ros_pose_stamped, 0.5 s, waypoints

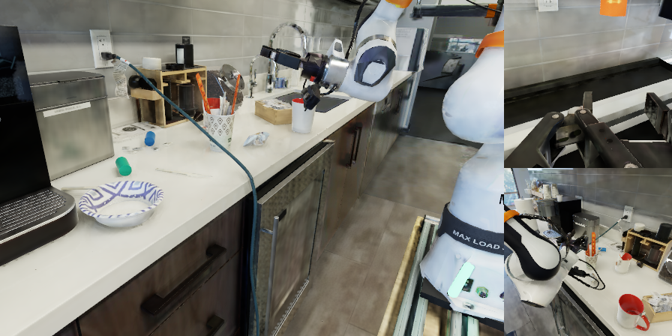R 550 -161 291, 84 49 24, -49 87 -4, 55. Camera 84 636 343, 48 -79 -39, -84 -54 5
pose: {position: {x: 0.5495, y: -0.1610, z: 0.2914}, orientation: {x: -0.173, y: 0.591, z: 0.188, w: 0.765}}
gripper: {position: 0.0545}

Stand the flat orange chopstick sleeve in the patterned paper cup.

pose: {position: {x: 0.5509, y: -0.1617, z: 0.2898}, orientation: {x: -0.174, y: 0.589, z: 0.188, w: 0.766}}
gripper: {position: 0.0548}
